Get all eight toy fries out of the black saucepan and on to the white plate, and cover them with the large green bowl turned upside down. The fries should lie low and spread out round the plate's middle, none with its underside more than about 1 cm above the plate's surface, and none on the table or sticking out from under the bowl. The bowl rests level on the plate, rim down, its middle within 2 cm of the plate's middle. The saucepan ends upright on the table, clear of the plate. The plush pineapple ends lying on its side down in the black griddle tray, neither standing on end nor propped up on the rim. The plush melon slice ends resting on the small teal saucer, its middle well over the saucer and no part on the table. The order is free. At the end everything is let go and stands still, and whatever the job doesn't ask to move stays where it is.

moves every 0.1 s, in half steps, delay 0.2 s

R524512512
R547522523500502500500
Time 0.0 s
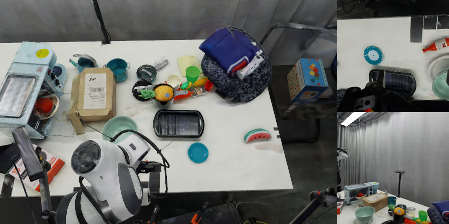C563 R482703300525596516403524504089e505624177

R563530533500510503500
R557528530502516504500
R556526529502516504500
R556526529502516504500
R557528530502518504500
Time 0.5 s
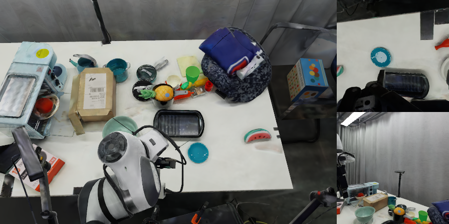C563 R496709306524596514403522514089e502622181

R556526531500518503500
R557528530500516503500
R556526531502516504500
R557526530502518504500
R556526529500518503500
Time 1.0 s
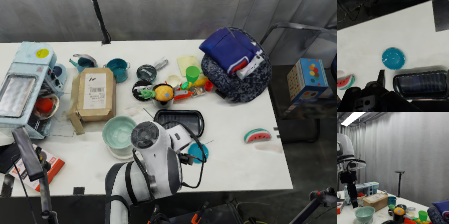C563 R512717313522597510407518532089e499616193

R556526531500516503500
R557526533502516504500
R557526530500518506500
R557526530502518504500
R556524531500518503500
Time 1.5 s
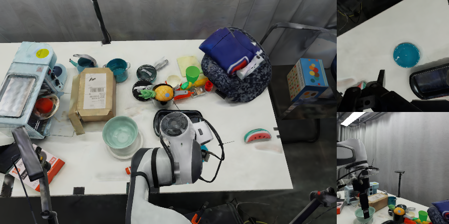C563 R526723320519598507412514545089e499612206

R557526530500518503500
R557526530500516503500
R559526531502516504500
R557528530502518504500
R557526533502518504500
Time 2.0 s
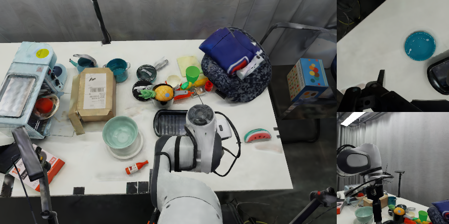C563 R541730327517598504420511559089e504610222

R557526533500516503500
R557526530499516504500
R557526530500518503500
R559526531502518504500
R556528531502518504500
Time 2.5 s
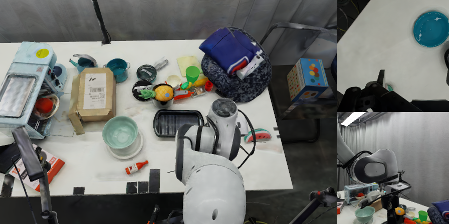C563 R557738335513599502432507573089e514611239

R557528530500518506500
R556526531502516504500
R556526531500518503500
R556526531500518503500
R556528531500518506500
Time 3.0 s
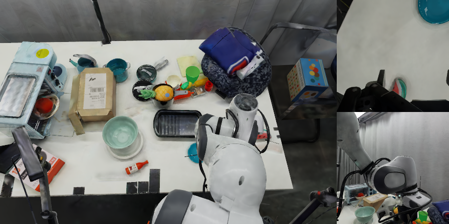C563 R571744341510599501444505583089e522615250

R557526530500518506500
R557524530500516506500
R556526531499516504500
R556528531500518506500
R557528530502518504500
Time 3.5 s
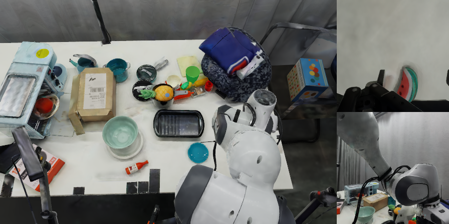C563 R587752349506600500459503591089e533623262

R557524530502518504500
R533514518500510503500
R527512518499508504500
R527512518500510503500
R539516520500512503500
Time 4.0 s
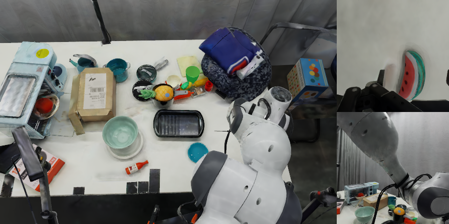C563 R598757354503600500471501596089e540630270

R521514512500506503500
R513506510500504503500
R513504510501506501500
R519508510500506500500
R516510510499504501500
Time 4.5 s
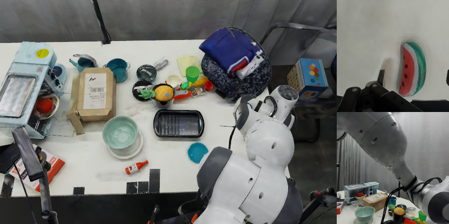C563 R604760357501600500477500597089e543634273

R512506511
R511504508500504503500
R513506507
R513506507500504500500
R506504506
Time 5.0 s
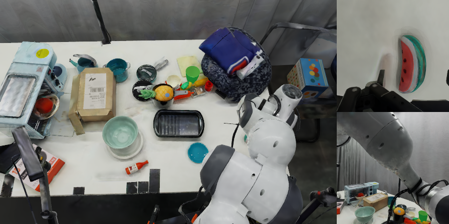C563 R607762358500600500480500598089e545637274

hold
hold
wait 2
R513518507
R524536512
R526554514
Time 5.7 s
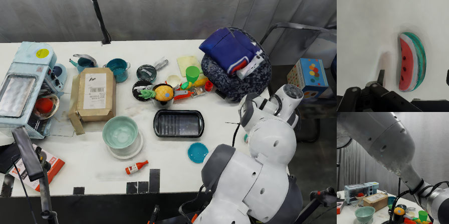C563 R608763359500600499481501598089e546640276

R516552510
R504526504
R500520503
R500522503
R500530503
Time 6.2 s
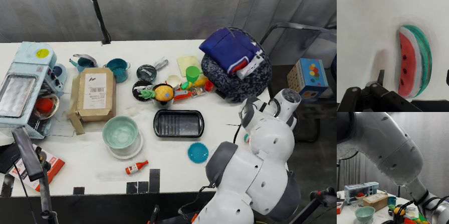C563 R611773361500600499481501598089e550646280

R502524504
R500514503
R500512503
R500516503
R500516503
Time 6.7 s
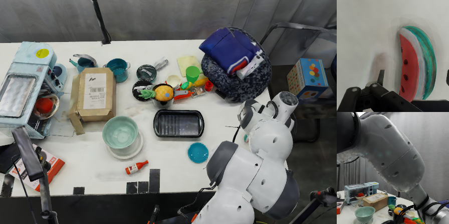C563 R611778361500600499481501598089e550649281

R501512501
R501506501501500501460
R500504503501500501460
R500502503501500501460
R500502503501500501460
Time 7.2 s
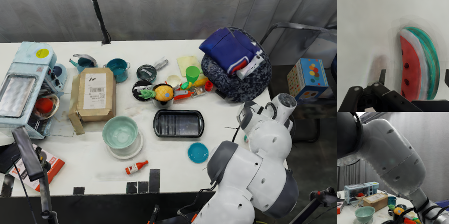C563 R612781361500600499481501598076e551650282

R500502503501500501460
R501502501500500500460
R500502500500500500460
R500502500500500500460
R500502500500500500460
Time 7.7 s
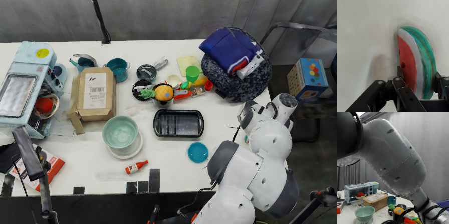C563 R612781361500600500481500598042e551650281

R500500500500500500460
R493454499500492500490
R487406496500482500490
R457398484500476500490
R436430472499474501490
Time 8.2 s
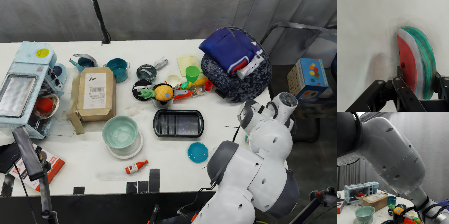C563 R611773362500600500475500597042e549647280

R427482472500476500490
R434490476501478499490
R436488474501478499490
R434490473500478500490
R434496476500480500490
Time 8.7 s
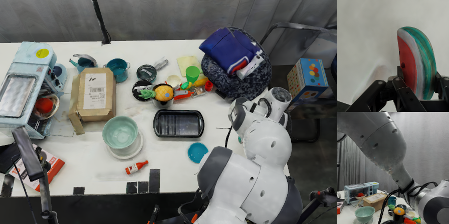C563 R594763356500600500454500589042e541633272

R434498476500480500490
R433496475501478499490
R433496475501478499490
R436496474501480499490
R436498474500480500490
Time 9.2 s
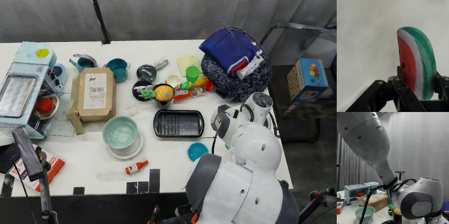C563 R574763350500600500435500576042e534625266

R434498476500478500490
R434496476499478499490
R434498476500480497490
R436498474501480499490
R436502474503478500490
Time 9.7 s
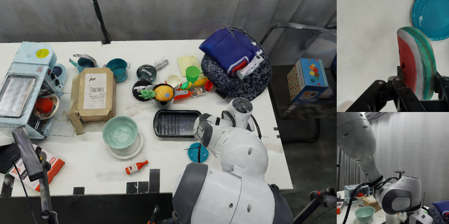C563 R556763344500600499421500561042e528620261

R436504474500478500490
R436512477500480500490
R440516479500480500490
R469512487501488499490
R483520489501490499490
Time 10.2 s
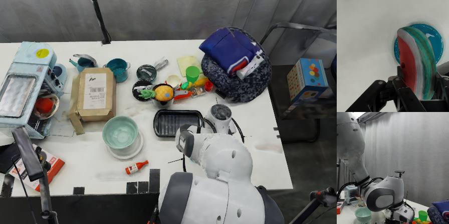C563 R541766339500600500411500546042e524618259

R487528493500488500490
R480536492500488500490
R487522496500492500490
R497514497
R503514497500496500490
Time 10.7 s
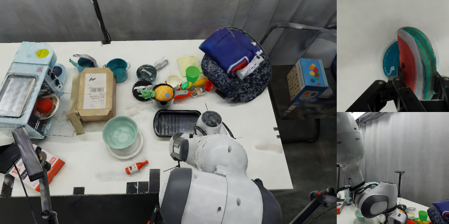C563 R536772338500600500407500537041e524620263

R503520500
R503518500501496499490
R503512500
R500512500500498500490
R501514499500496500490
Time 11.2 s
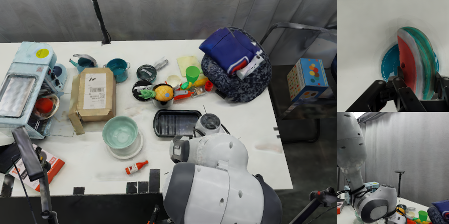C563 R536776338500600500406500534041e526622265

R503508500500498500530
R503502500499500499530
R501500499499500499530
R501500499500500500522
R501500499500500500513
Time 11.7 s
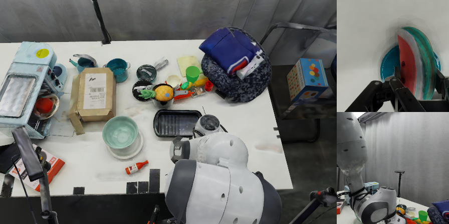C563 R536778338500600500406500533057e526623267

hold
hold
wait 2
R501462499500492500500
R501424499500486500500
R493410504500474500500
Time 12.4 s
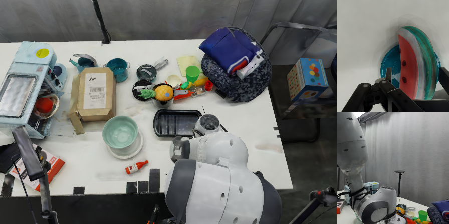C563 R537776338500600500405500530071e525622264

R482430510500464500500
R472456523499464501500
R475456529499464501500
R472450535499464501500
R470452532500464500500
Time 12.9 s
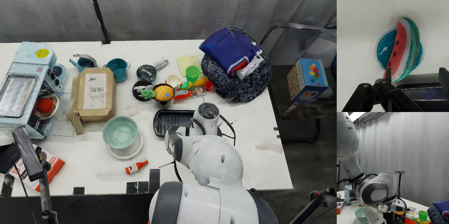C563 R531757343500600500400500497071e519616255

R470460535500462500500
R465464539500462500500
R463470542499464501500
R460476545499464501500
R460484548499462501500
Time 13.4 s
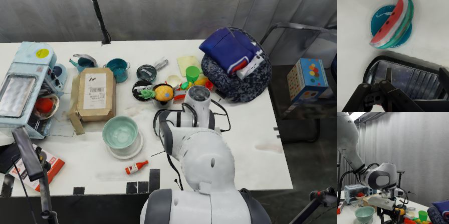C563 R522747353500600500407500462071e517615255

R461486549500462500500
R461492549500464500500
R461496549500464500500
R460500550499462499500
R459500552499462499500
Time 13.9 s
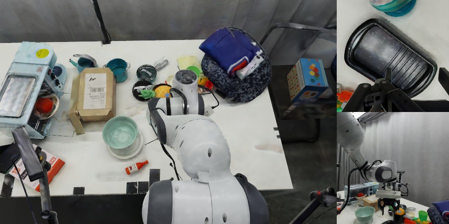C563 R512744364500600500424500435071e517618261

R457500550500464500500
R460500550499464501500
R463500550500462500500
R459500552499462499500
R459500549499464499500
